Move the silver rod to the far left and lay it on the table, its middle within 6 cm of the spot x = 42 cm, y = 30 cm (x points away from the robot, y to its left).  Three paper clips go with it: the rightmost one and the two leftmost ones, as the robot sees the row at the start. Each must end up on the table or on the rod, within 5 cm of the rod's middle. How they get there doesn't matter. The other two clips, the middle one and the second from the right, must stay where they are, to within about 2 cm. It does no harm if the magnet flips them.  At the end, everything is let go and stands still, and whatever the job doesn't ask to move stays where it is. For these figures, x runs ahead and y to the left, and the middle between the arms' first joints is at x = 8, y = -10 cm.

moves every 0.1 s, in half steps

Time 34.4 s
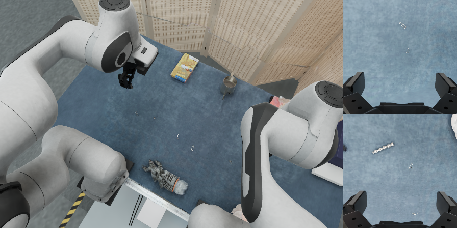C569 R576681291499600495453495412085e522593189 L465679351500600498454498411085e412594247

R512484500500514500500 L517512489500502500460
R523470501502530499500 L535522476500504500460
R537454500502544499500 L555538463500506500460
R542446498501552502500 L572550452500506500460
R544442497499554503500 L578558446500506500460
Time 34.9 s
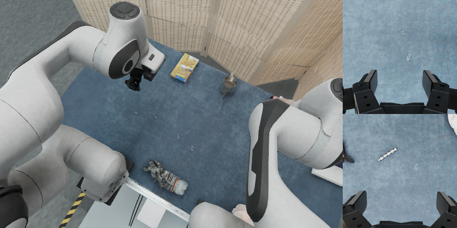C569 R581674291500600498437498423085e521593190 L472682347499600499451499413051e412594247

R541442500499556503500 L577560444500504500467
R540444503499556503500 L575560445499504498476
R539446504499558503500 L574560448499504498485
R539446504497558504500 L574560448499504498494
R540446506497556504500 L576562447497504499500
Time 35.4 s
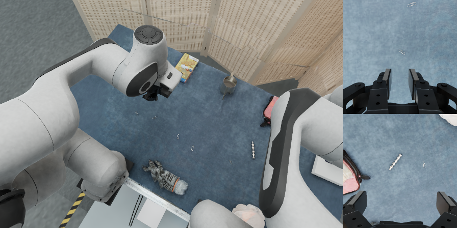C569 R589665291500600500416500446085e519592193 L484690339500600500447500415022e412593250

R538446507497556504500 L576562447498504501500
R539446508497556504500 L576562447498504501500
R533454507497550504500 L576562447498504501500
R527462508497542504500 L576562447497504499500
R522470506497536504500 L575562445497504499500
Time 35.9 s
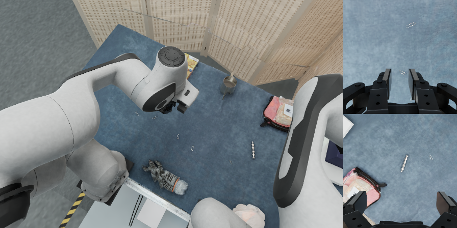C569 R597655291501600501403501475085e519591198 L498699330500600500443500418022e416590256

R517474507497532504500 L575562445497504499500
R515476506497530504500 L575562445496504500500
R515476506497528504500 L578560446496504500500
R515476506497528504500 L580560447496504500500
R515476506497526504500 L583558448
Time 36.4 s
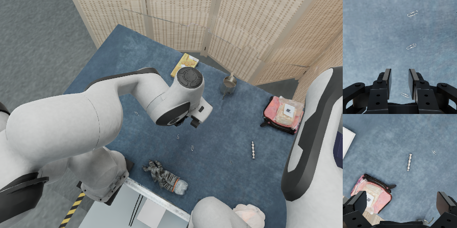C569 R601650291502600501400502493085e519590201 L510708321500600501439501421022e423587263

R515476506497526504500 L585558447496504500500
R515476506497526504500 L587558446496504500500
R509484504498520505500 L585560447496504500500
R503492505498514505500 L585560447496504502500
R498498505498508505500 L583560448496506502500
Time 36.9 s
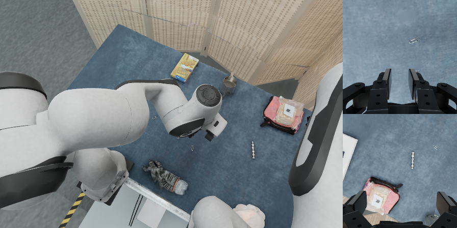C569 R604646291502600501400502506085e520589204 L524717311501600501436501423022e436586273

R496500505496504505500 L586562448496506502500
R495500503497504504500 L586562448496506502500
R495500503497504504500 L585562447496504502500
R497500504 L587564446496504500500
R498500501 L586564444496504500500
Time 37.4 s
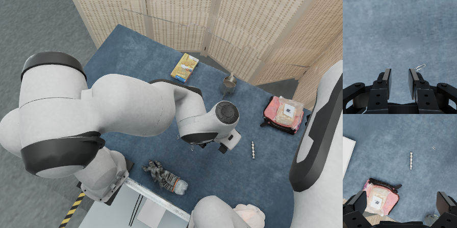C569 R604646292501600500400501508085e520589205 L537726303500600502432502427022e449588284

L586564444494504501500
L586564444494504501500
L586564444496504500500
L586566448496504500500
L584570449
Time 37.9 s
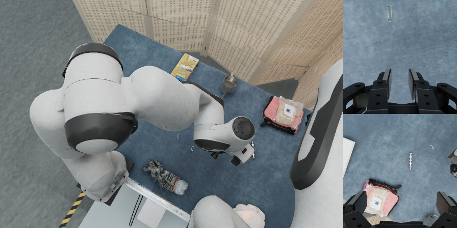C569 R604646292500600500400500508085e521589205 L550734293500600501429501430022e463594294

L580570454
L561558466
L550550475
L541542482
L536536487
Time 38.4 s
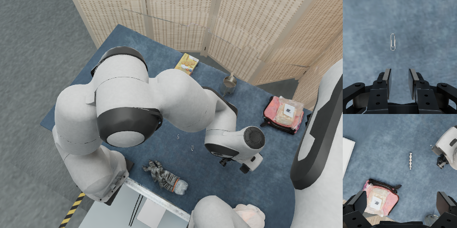C569 R604646292500600500400500508085e521589205 L559742287500600499428499430022e474601298

L535534485
L533534484
L533534484
L531534485
L527532487
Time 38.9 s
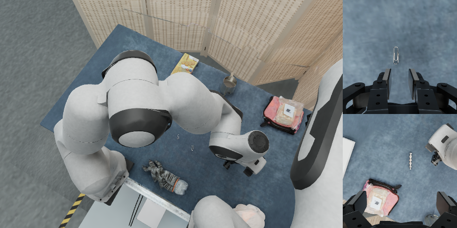C569 R604646292500600500400500508085e521589205 L563746284500600499428499430022e478605298

L526530490
L525528491
L523528492
L522526490
L520524491
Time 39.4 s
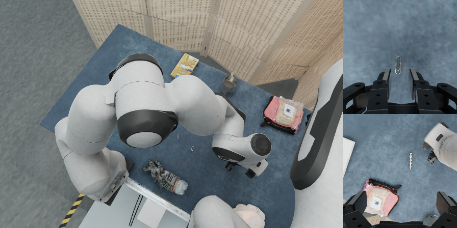C569 R604646292500600500400500508085e521589205 L566748283500600499428499430022e481607298

L517520493
L514516497
L511514499
L509512500
L506510499
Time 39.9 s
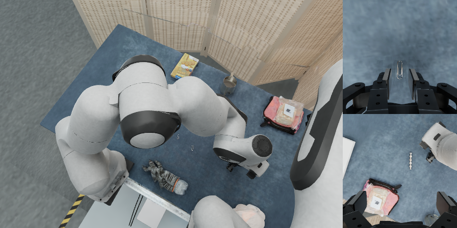C569 R604646292500600500400500508085e520589205 L567750283500600499429499430022e483609298

L505508497
L504504498
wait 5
L498502501
L497506499
L497510499
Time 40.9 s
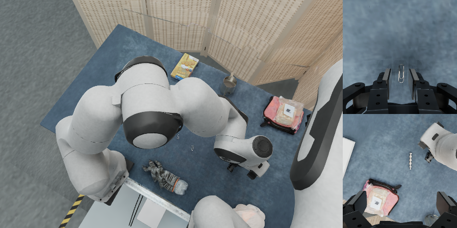C569 R604646292500600500400500508085e520589205 L568751282500600500429500430022e484610298

L496514497
L496514497
L496514497
L497512499
L499510498
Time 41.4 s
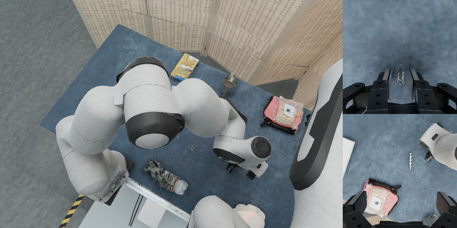C569 R603646292500600500400500508085e520589205 L567753282500600500429500430022e485611298

L499508498
L499508498
L499508498
L499508498
L502504499
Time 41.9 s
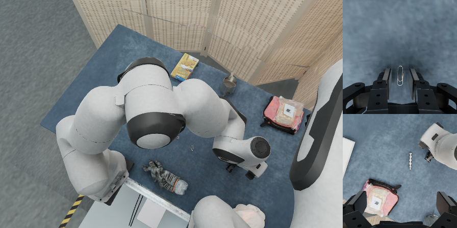C569 R603646292500600500400500508085e520589205 L567754282500600500429500430022e485611298

hold
hold
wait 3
R501500502500500500460 L502502499500502500478
R501500502500500500460 L499502498500502500478
R501500502500500500460 L497502499501502502481
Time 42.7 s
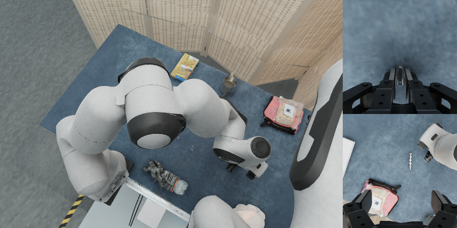C569 R603646292500600500400500508068e520589205 L568754282500600500429500430009e485611298

R501500502500500500463 L496502497501502502490
R501500502500500500472 L496492497501500502493
R501500502500500500481 L496480497501498502493
R501500502500500500490 L490454503501496502493
L483428507501494502493
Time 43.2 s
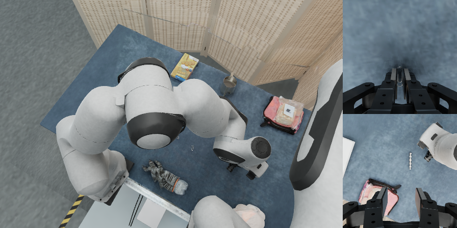C569 R603646292500600500400500508035e520589205 L568753282501600500429501429007e485610298

L462418523501490502493
L437420539501490502493
L412440555500490504493
L393460563500492504493
L387476564498492505493
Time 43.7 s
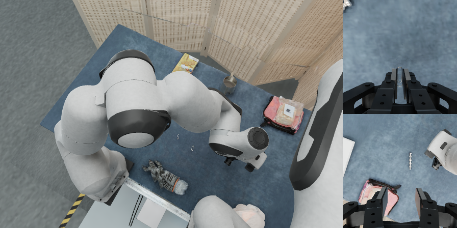C569 R603646292500600500400500508035e520589205 L562744290501600501435501424007e476603298

L388482562497494504493
L393484559498494501493
L395484558497494499493
L397482557499494498493
L396482559499494498493
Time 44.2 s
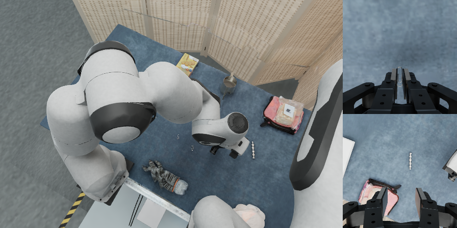C569 R603646292500600500400500508035e520589205 L547744301500600500440500420007e468598299

L396482559500494500493
L396484559500494500493
L397484561
L397486561499494498493
L397486561501494497493
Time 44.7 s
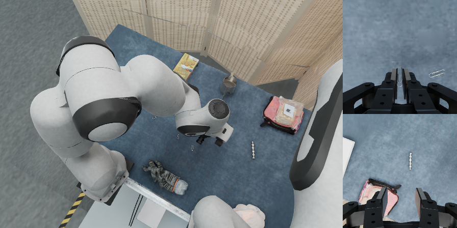C569 R603646292500600500400500508035e520589205 L533743313500600500444499417007e460594299

L397488561502494499493
L397488561502494499493
L397488561502494499493
R498524501 L397488561502494499493
R496548502 L397490561502494499493
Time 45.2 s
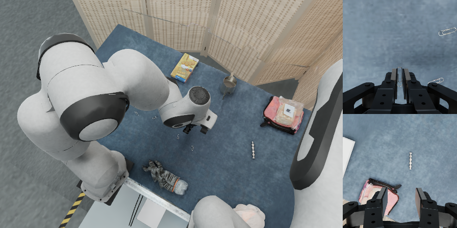C569 R604647292500600500400500508035e521589205 L519743324500600500449500414007e454591298

R492576502 L397490558500494500493
R488596502 L399490557500494500493
R485604501 L398492556502494499493
R482606501 L398492556502494499493
R482604501 L397494554502494499493
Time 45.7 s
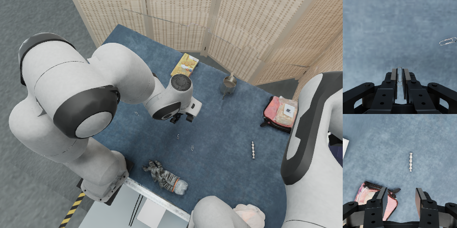C569 R603661293500600500400500508035e521588205 L506743335500600500454500411007e449590298

R480602502 L399494553500494500493
R480602502 L398494551502494499493
R482602501 L400494550502492499493
R482602501 L399494549502492499493
R482602501 L401496548500494500493
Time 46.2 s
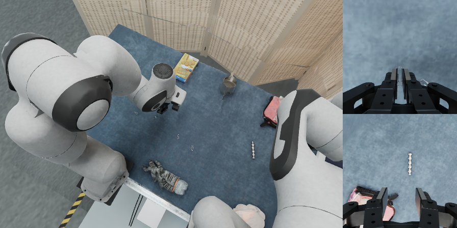C569 R601679294500600500400500508035e523588207 L491743347500600500460500409007e445589299

R483602502 L402496547500494500493
R483602502 L402496547500494500493
R483604502 L403498544499494498493
R483604502 L403498544499494498493
R484604504 L405500543499494498493
